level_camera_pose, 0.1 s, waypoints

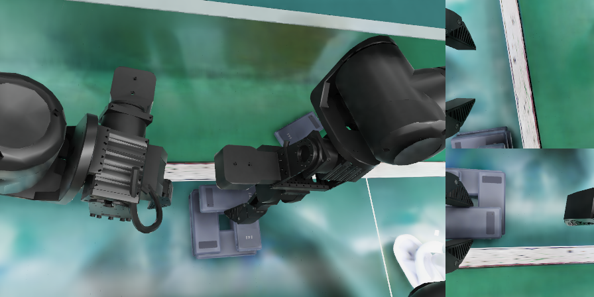R 190 630 146, -20 98 -3, -9 2 100, 47. L 10 592 127, 0 100 0, 100 0 -9, 69. Camera 702, 25 91 34, 96 -27 0
R547657286480598497491502600047 L502648282500600500600500491069

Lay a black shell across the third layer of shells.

R547657287480598498491500600034
